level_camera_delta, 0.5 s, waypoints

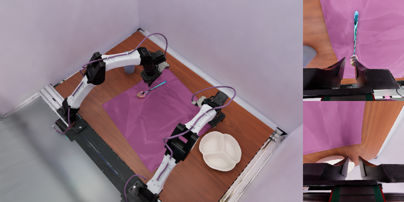R 353 1128 539, 27 93 24, 73 -36 58, 33. L -16 1125 794, 17 97 15, 58 2 -82, 27. Camera 1192, 0 86 51, 100 0 0

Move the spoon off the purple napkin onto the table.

R493517528496506500501 L497514489495501503499
